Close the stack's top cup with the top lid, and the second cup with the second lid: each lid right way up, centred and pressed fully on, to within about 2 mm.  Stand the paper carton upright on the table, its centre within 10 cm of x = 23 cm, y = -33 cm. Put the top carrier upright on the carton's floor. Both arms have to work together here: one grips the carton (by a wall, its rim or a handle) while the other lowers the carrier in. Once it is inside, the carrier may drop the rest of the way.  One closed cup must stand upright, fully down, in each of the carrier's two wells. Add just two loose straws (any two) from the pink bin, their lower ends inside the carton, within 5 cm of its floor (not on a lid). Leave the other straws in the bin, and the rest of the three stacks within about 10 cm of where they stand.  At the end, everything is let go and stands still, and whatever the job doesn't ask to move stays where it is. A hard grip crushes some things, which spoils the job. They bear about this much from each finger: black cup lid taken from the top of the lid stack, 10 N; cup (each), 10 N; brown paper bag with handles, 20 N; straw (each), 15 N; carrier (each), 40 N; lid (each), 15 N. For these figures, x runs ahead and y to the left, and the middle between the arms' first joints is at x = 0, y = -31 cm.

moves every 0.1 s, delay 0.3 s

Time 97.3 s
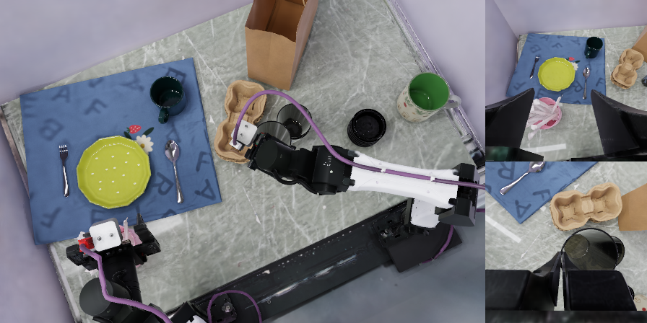C577 R505770314444573540545487588004 L435735274470531590595501532088

R472501469501494503500
R476501472501495502500
R475501472500495502500
R472499473500495503500
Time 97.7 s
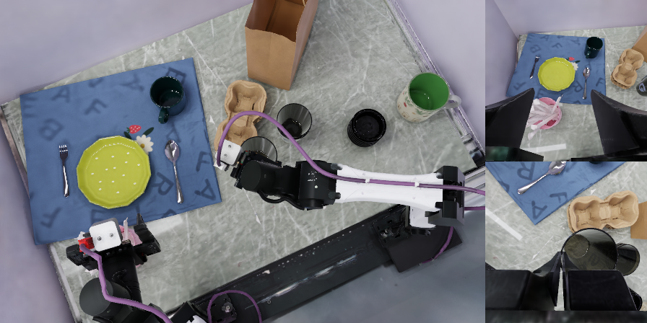C577 R496773303442574535538487592004 L435735274470531590595501532088

R469499469500494503500
R476500473500495503500
R475502471500495502500
R474501471500495503500
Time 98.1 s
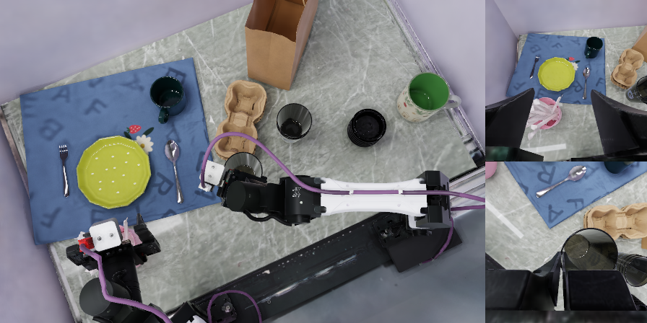C577 R490774295440574531532487594004 L435735274470531590595501532088

R470499468500494503500
R471504464500493502500
R471507464500493501500
R475508469500494501500
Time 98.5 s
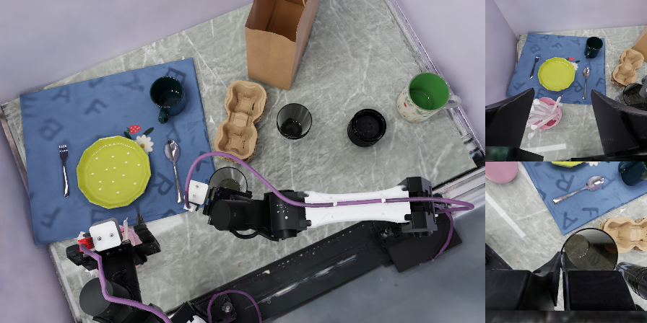C577 R481777285437573526524487596004 L435735274470531590595501532088

R479517474500494501500
R485527477500495500500
R487527481500496501500
R490533486500497501500
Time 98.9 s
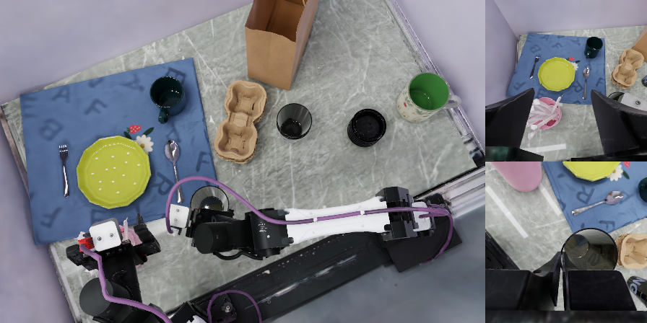C577 R472780275435573521517487598004 L435735274470531590595501532088

R495537491
R497535495
R497529496
R496519495500498503500
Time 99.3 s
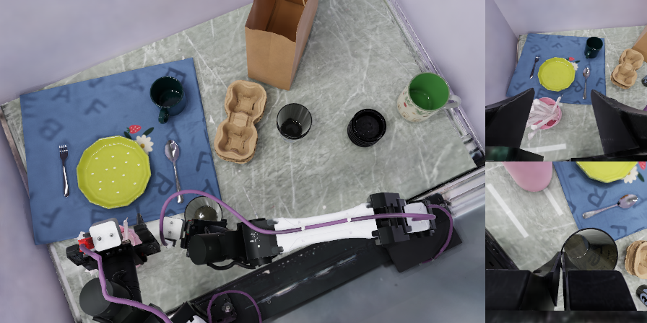C577 R469788271434573519514487598004 L435735274470531590595501532088

R496516495500498503500
R497514496
R497512496
R499512496
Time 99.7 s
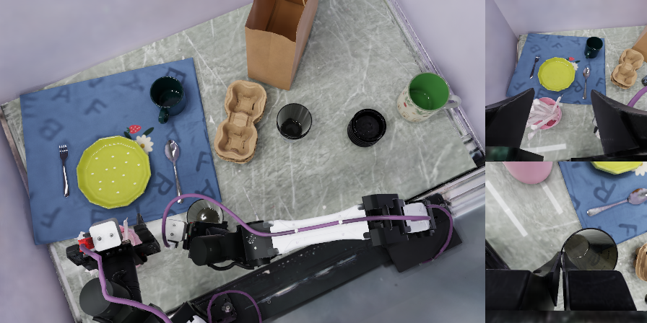C577 R469796271435573519514487598004 L435735274470531590595501532088

R499513496
R501515496
R501515496
R501513496
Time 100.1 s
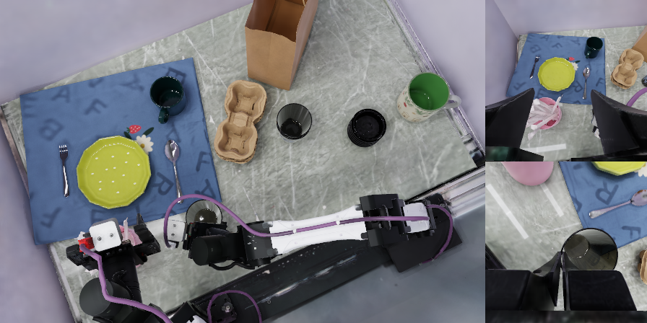C577 R468798271433572519514487598004 L435735274470531590595501532088

R501510496
R501507496
R502506496
R503507496
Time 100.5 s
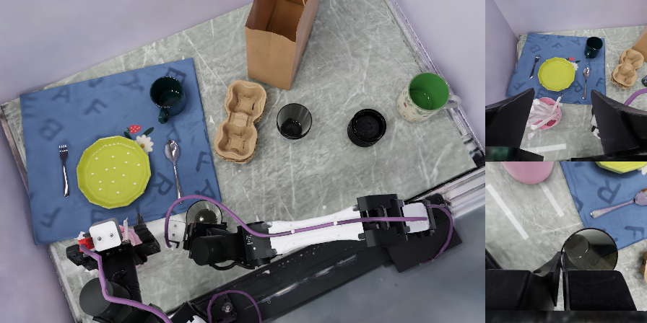C577 R468801271433572519514488598004 L435735274470531590595501532088

R503507496
R503506497
R501502497
R501502499
